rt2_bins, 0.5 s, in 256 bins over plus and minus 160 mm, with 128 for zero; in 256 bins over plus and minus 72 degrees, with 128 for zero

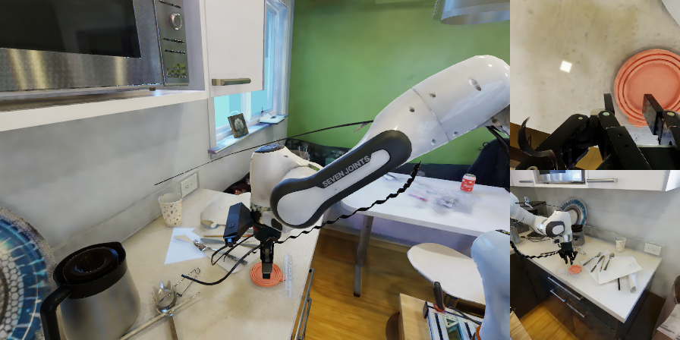R 534 44 56, 0 -1 -100, 40 -92 1, 34. Camera 335 548 554, 40 -85 -36, -90 -43 1

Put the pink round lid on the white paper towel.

0 129 128 102 128 128 128 154
